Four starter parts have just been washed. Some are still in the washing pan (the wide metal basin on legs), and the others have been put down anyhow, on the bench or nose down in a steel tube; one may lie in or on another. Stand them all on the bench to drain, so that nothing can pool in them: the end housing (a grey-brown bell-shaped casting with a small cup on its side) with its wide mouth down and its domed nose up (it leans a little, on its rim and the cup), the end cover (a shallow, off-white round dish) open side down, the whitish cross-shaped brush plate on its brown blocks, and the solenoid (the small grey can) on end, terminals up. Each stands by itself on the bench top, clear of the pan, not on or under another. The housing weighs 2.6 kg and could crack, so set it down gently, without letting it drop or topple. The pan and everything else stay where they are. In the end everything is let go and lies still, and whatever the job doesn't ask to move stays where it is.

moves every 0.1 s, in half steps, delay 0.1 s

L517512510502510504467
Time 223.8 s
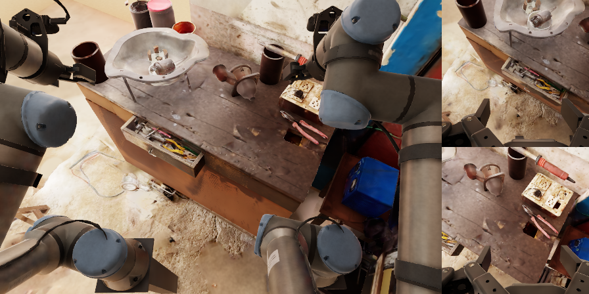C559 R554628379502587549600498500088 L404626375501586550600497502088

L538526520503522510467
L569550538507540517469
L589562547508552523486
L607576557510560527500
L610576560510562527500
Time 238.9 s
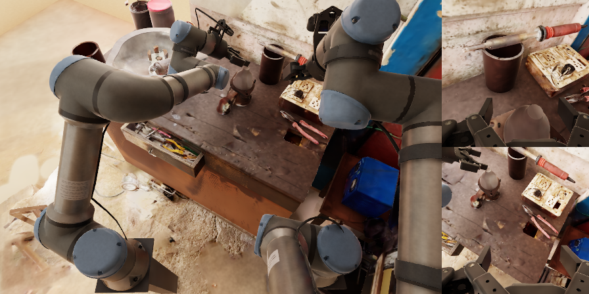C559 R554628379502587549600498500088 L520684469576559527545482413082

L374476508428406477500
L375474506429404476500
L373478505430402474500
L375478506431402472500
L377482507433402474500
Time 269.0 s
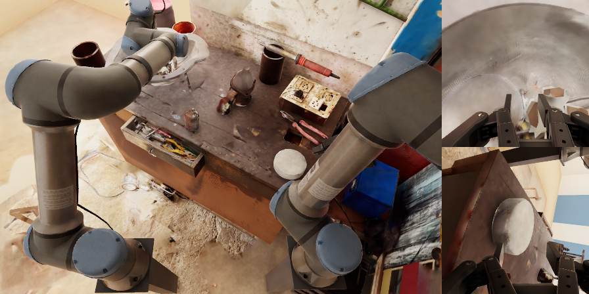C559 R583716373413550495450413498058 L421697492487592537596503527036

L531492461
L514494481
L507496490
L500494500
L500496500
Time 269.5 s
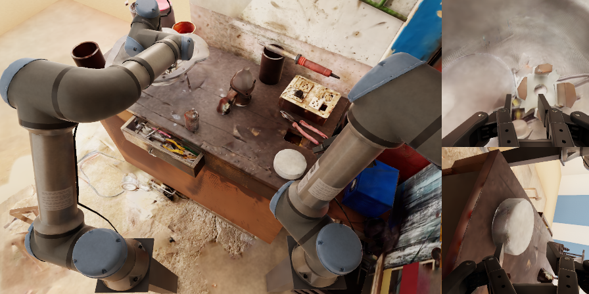C559 R583716373413550495450413498058 L426697485487593534596503528036

hold
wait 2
L498514506497498498500
L493528513492496497500
L493540517492496497500
L492542514
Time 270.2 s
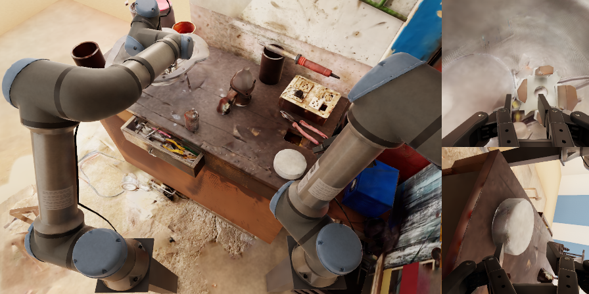C559 R583716373413550495450413498058 L426699487487594531595503530036

L496540512
L496538512
L497524508498500499464
L498512503498500499464
L499504502500500500466
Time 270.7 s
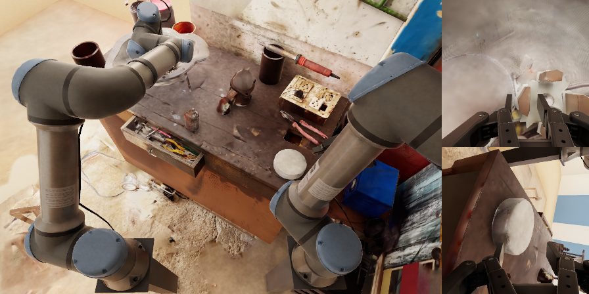C559 R583716373413550495450413498058 L425705489488594531595503530017

L500506500500500500483
L499504502500500500485
L498504499498500499485
L498504499498500499485
L500504497
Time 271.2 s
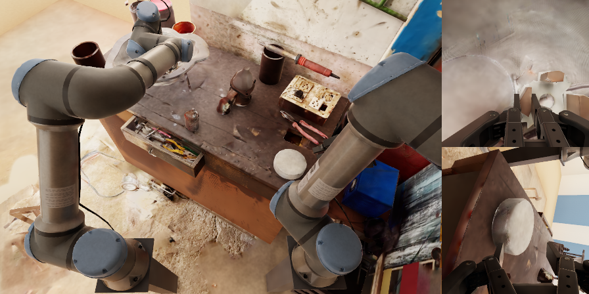C559 R583716373413550495450413498058 L425705489488594531595502530016

L501504498
L500504500
L500504500
L498504499
L500504497
L500504497
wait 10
R485486511506500492481 L500486497
R468474524511498485481 L500468497
R437452543520494475482 L500442500
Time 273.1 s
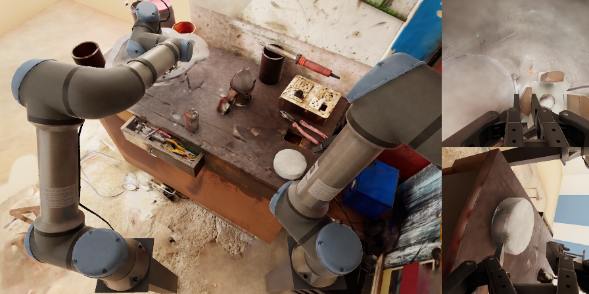C559 R581713375416553497447416495042 L425704489488595530595503530016

R421440554524492470500 L502420504
R404428564532490466500 L518400486492494494490
R402424567536490467500 L535386466483490490490
R398424570541488470500 L564396435467476481490
R398422570542488473500 L581418415459470475490
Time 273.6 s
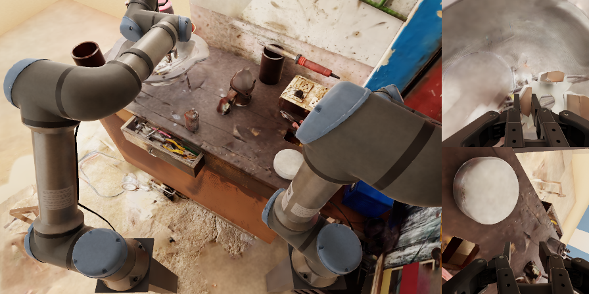C559 R562698389431572507429435472039 L430684483491598519594501535016

R398422570542486479500 L594438400453460473490
R399420568544486480500 L595448399453458476490
R399420568546486484500 L598454398454454479490
R398420570547484487500 L599460397455452480490
R396422568547482492500 L602468396457450484490
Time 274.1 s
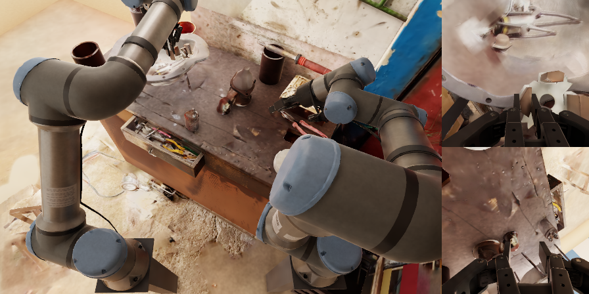C559 R541682403440576524426459448039 L449673463508599486579503561016

R396420568549480493500 L602474396459450485490
R398420570550480499500 L603478394463450486490
R397420571549478501500 L602486393463450486490
R403424566546478504500 L597494400468454489490
R407428561544478504500 L589498407471456489490
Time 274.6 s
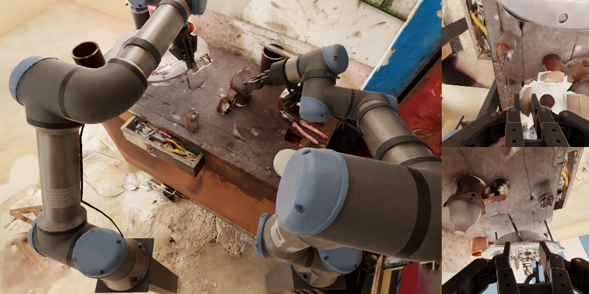C559 R516663420436563544436488424039 L474670437531587462548521585016

R431446544534482505500 L569502429480468490490
R448462534522486504500 L550500447486476492490
R477482515510492503500 L524498478495490496490
R487492508 L510498490
L502496501
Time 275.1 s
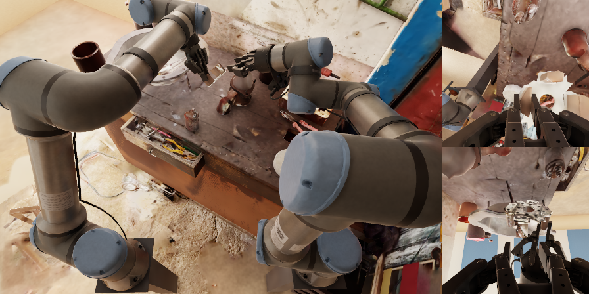C559 R506654427430554547444500417039 L484671426542581459534528590016

L500496500
hold
hold
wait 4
R489516509500500503500
R474530518501498506500
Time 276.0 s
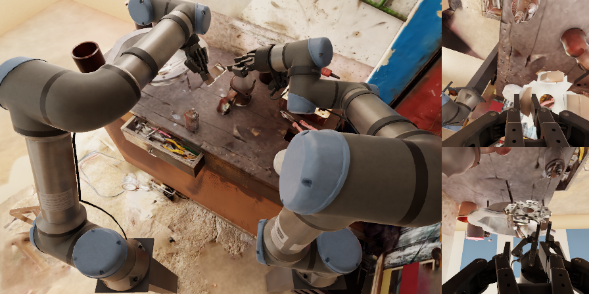C559 R506655427430554547444500417039 L484670426542581459534528590016

R461546526501498508500
R460546528501496508500
R464536526
R468528524
R470518521
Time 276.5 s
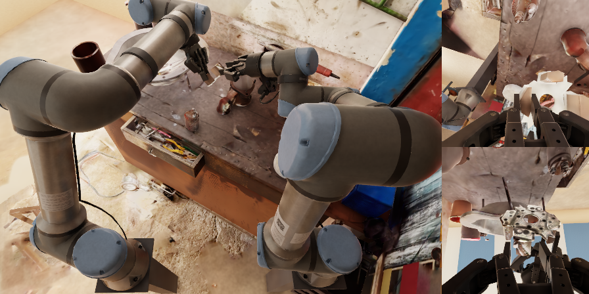C559 R498664432427550546446498416039 L484670426542581459534528590016

R472520519
R485510511500500500461
R494504505500500500461
R502498501500500500462
R499498502500500500476
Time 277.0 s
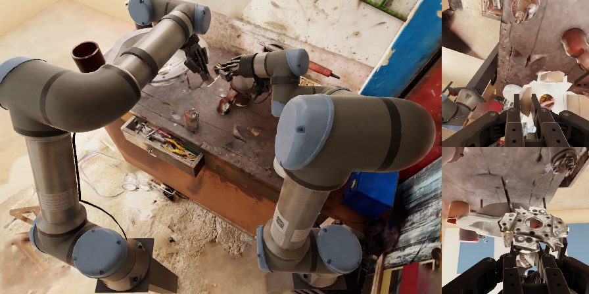C559 R494667435427550546446498416024 L484670426542581459534528590016

R500498500500500500476
R500498500500500500476
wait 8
L502500501500500500521
L502500501500500500521
L502500501500500500521
L500502500500500500511
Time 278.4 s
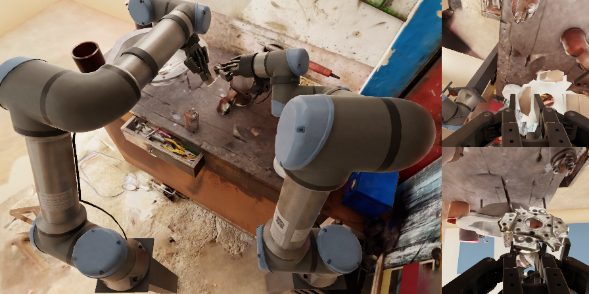C559 R494667435427550546446498416024 L484670426542581459534527590036

hold
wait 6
L493486507
L484470516
L474450526
L469442529
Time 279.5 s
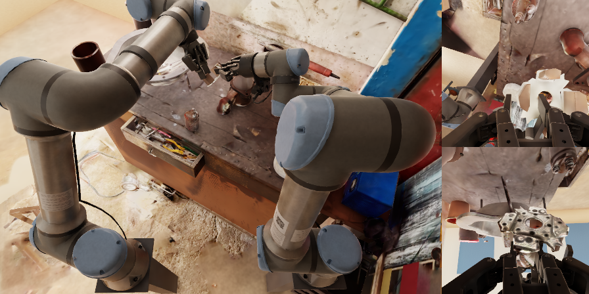C559 R494666435427550546446498416024 L482666428542581459534528590036

R506512492482506504490 L473448527
R513526482463512510490 L479460522
R525550466430526519490 L489482512
R534566456412534523490 L494492505
R539578446395542526490
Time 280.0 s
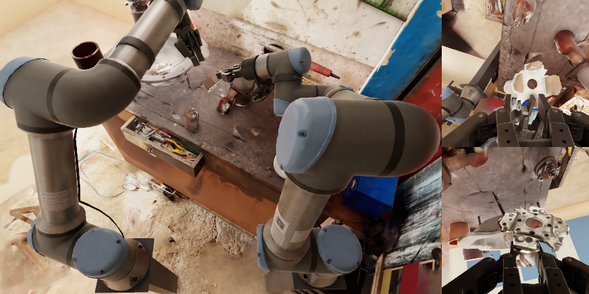C559 R497674430427558536437464431024 L478658432542581459534528590036

R541580446392544526490
R538580444389546524490
R540578445390546522490
R539580446387546520490
R540580448388546518490
